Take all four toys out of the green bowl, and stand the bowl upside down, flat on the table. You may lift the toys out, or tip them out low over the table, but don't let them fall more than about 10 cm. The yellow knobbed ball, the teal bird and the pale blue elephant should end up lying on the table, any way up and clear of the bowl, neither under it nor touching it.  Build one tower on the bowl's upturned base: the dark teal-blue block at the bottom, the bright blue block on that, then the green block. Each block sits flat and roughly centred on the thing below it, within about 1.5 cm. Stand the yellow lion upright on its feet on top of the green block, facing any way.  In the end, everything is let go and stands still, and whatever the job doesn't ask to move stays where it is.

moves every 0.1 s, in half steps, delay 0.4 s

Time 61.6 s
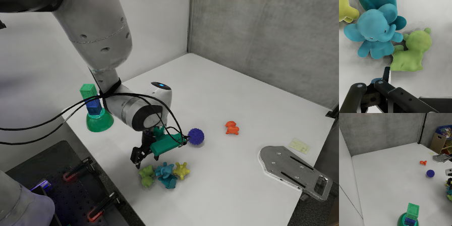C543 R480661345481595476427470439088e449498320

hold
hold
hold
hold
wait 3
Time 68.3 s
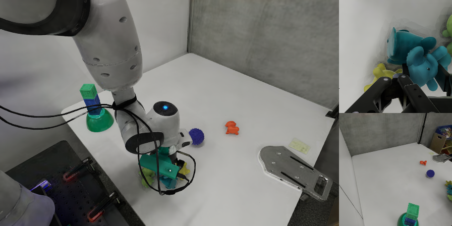C543 R501667343500600500408501540043e455503320

R460478649
R462498660
R475532633496504501490
R488564606496506501490
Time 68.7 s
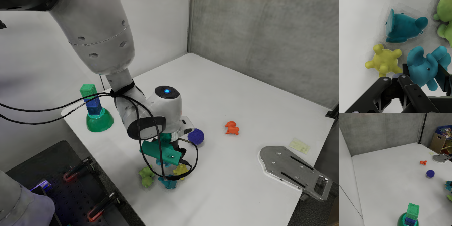C543 R501657352500600501408500538043e449498320

R505588556496506501490
R514602521496506501490
R518588504496506499490
R516568501499506497490
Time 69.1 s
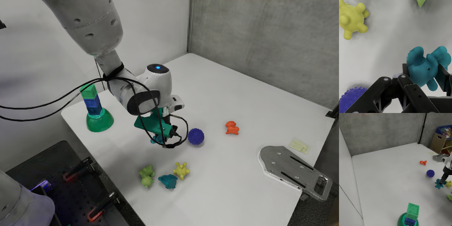C543 R493653375500600501407500537043e442498328

R513544504
R513526506
R511516506
R510514503
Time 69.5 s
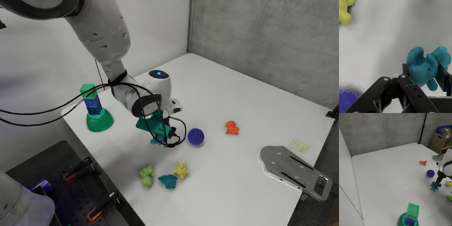C543 R493664380499600499407499538043e445506334

R508514502
R506516500
R506514500
R504512499
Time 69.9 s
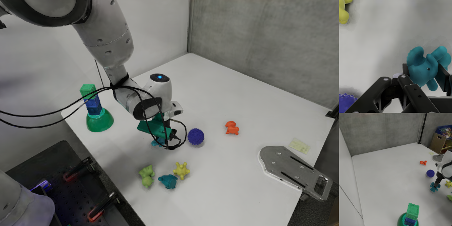C543 R493666380499600499407500538043e447508336

R504508501
R501504503
hold
hold
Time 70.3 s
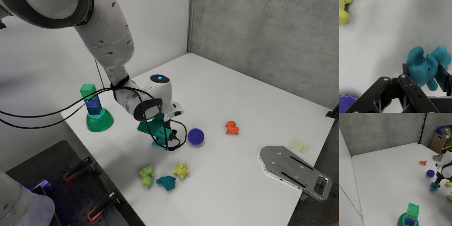C543 R494667380500600499408500539043e447509336

hold
R499498502500500500540
R499498502500498500540
R498498499498498499540
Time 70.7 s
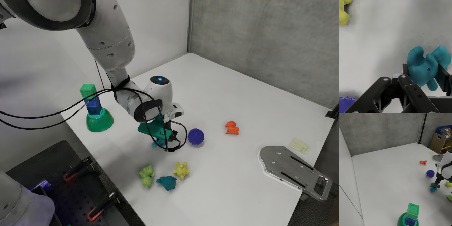C543 R494668380500600499408500540043e447510337

R499500497498498499538
R499500497498500499528
R497500497499500502519
R497466495499500502509
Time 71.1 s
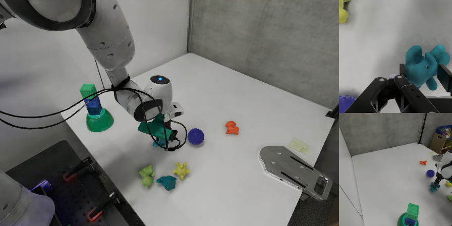C543 R495668381500600500408500540055e447510337

R497430495
R488410473494478504500
R473398447489458509500
R455420418483434513500
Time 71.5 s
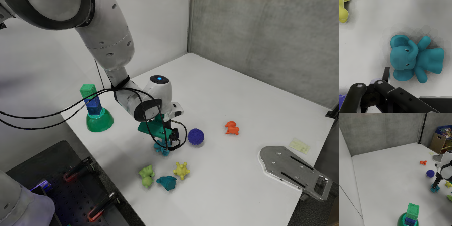C543 R495668381501600499408501540088e446509337

R446446396480422517500
R444470387479416518500
R445484385479412518500
R446488390481412519500
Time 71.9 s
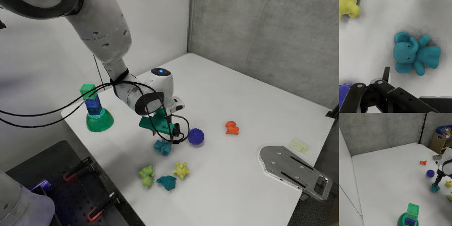C543 R495662380500600498406501534088e445505335

R445486391481410519500
R446488394481412519500
R448492395481414519500
R462508418487438513500
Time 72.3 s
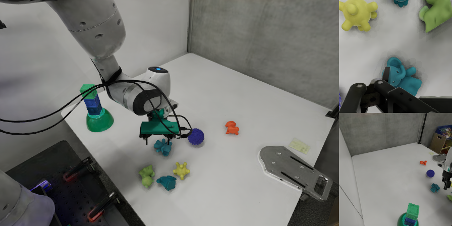C543 R489657365495599485401494490088e442499329

R473524441493460508500
R486518466496478505500
R493512483499486502500
R498504493501490503500
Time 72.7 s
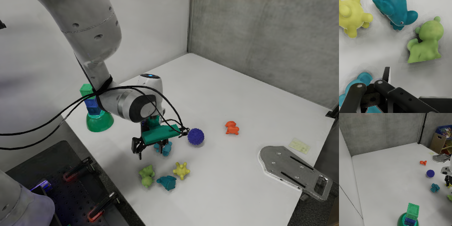C543 R482659351496596473414483452088e442497327

R499500497502492501500
R501498498502492501500
R501498498502492501500
R499498497502494501500
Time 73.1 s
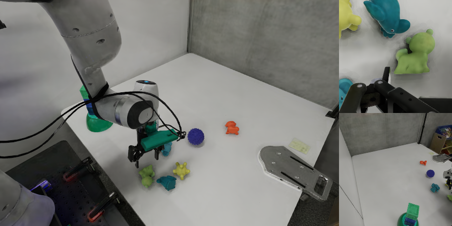C543 R480662346496595470419479445088e443498327

R499498497
R497498495
R499496496
R499496496
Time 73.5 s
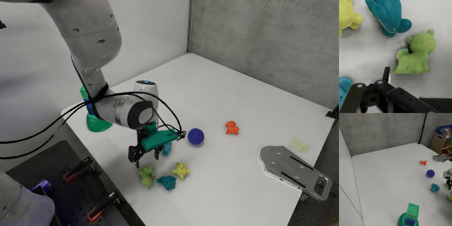C543 R480662346496595470421479443088e443498327

R501496498
R498496499
R497496501
R497494503
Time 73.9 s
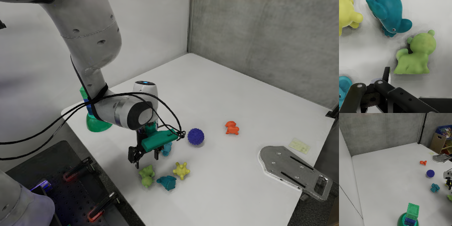C543 R480662346497595470422479441088e443498327

R497494503
R497496503
R497498501
hold
hold
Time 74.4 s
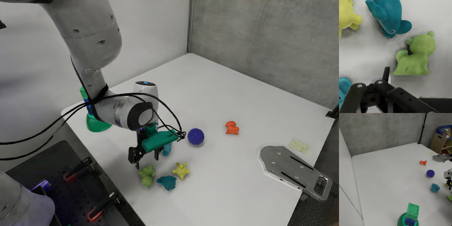C543 R480662345497595471422479442088e443498327

hold
R501518498
R502536494501500498500
R502558492
R506578489
R506586487
R510586489
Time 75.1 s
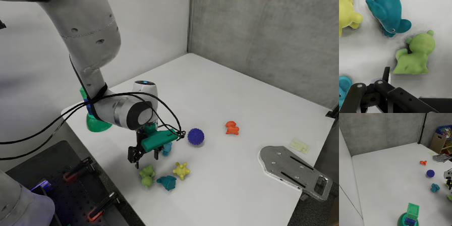C543 R480662345497596471422479441088e443498327

R515570494
R517556499
R515540501
R509528499
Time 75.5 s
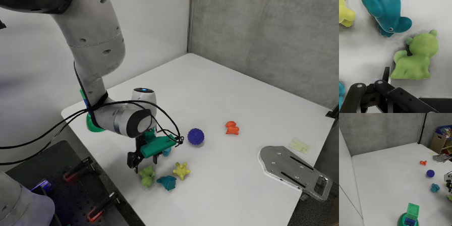C543 R478668344497596472422480440088e446501329

R509520499
R508518501
R510516501
R510516501
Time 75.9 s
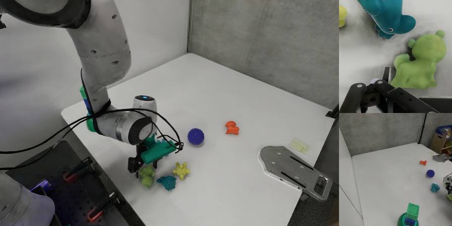C543 R478675342496596472422479440088e449507332

R510516501
R510516501
R508516501
R508514502
R506510502
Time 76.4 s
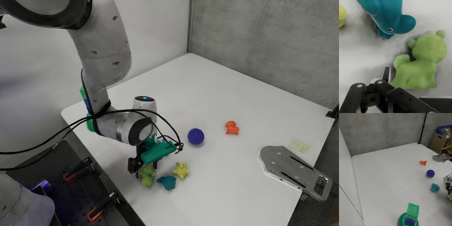C543 R478675342496596472422479441088e449507332

R504504501
hold
hold
R498496499
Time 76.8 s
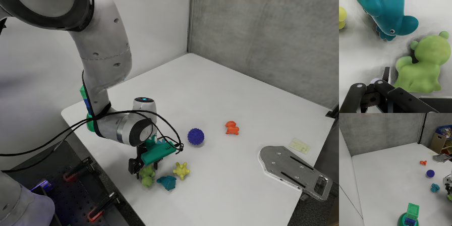C543 R479677342497596471422480441088e449509334

R498496499
R498496499
R498496499
R498496499
R498496499
R498496499
R498496499
R498496499
R498496499
R498496499
R498496499
R498496499
R496498499
R497498497
R497498497
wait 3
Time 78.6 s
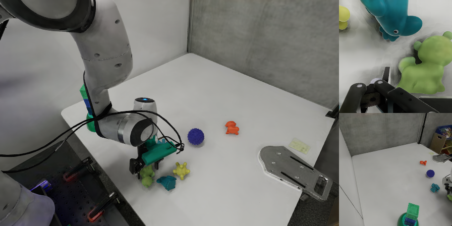C543 R479677343498596471421480441088e449509335

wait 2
R500500500500500500460
R499500502500498500460
R499500502500498500460
R499502502500500500460
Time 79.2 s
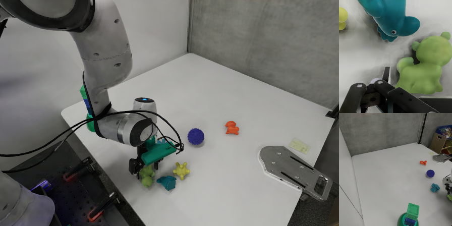C543 R479677342498596471421480441088e449509334

R499502502500500500460
R500502500500500500460
R498504499499500502460
R498504499499500502460
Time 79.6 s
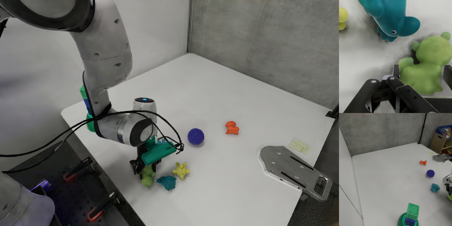C543 R479677342498596471422480441061e449509334

R498472499499500502460
R498438499
R491394508498494493490
R484356518498490487490
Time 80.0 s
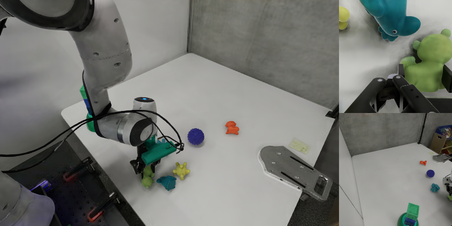C543 R479677342498596471422481441054e449509334

R456342544496476467490
R430340565493468449490
R403348584491462436490
R389358594491460430490
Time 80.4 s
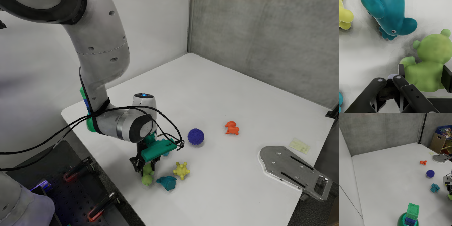C543 R479673343498596471422481441053e448506332

R394364598494458429490
R409366597496458427490
R420366598496458427490
R421368600496456427490
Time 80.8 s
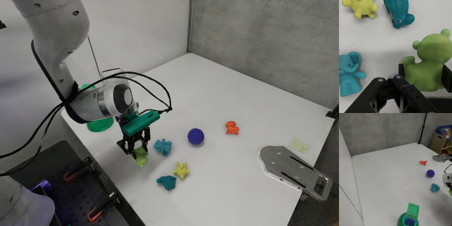C543 R471650353527592470432496427053e425490328

R420370604498456428490
R417372612498454428490
R416376616498454428490
R413380619496454427490
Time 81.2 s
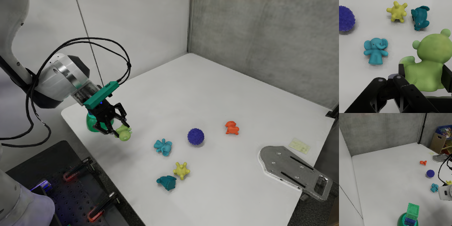C543 R456632368564574477453513412053e406483323

R407400623496454427490
R399422627495456427490
R391454635495456427490
R382478640493456426490
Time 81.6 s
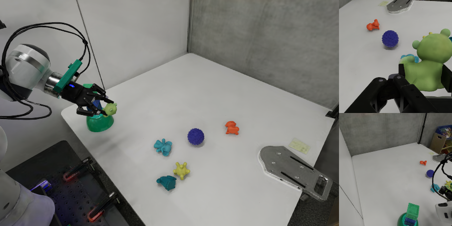C543 R443612382589545495484522404052e395483321

R377500645493456426490
R372512647491456424490
R384532630493464432490
R397550614495470439490
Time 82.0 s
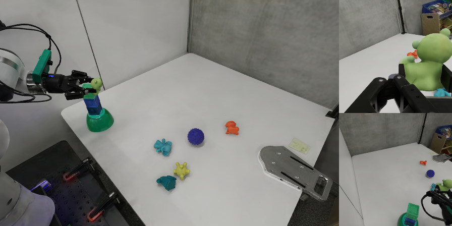C543 R429597399598511519516520403052e384488328

R435564577497482459490
R463568549498492474490
R482560528501500485490
R489546520501502490490
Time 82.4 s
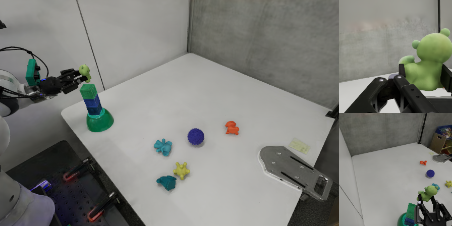C543 R411597418589480542544507410051e370503340

R491528516502502492490
R492514512
R492506510
R493504508
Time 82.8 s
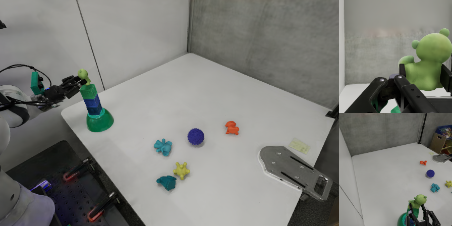C543 R406606424583470548550499413051e363517347

R494502506
R494504504
R495504503
R496504501
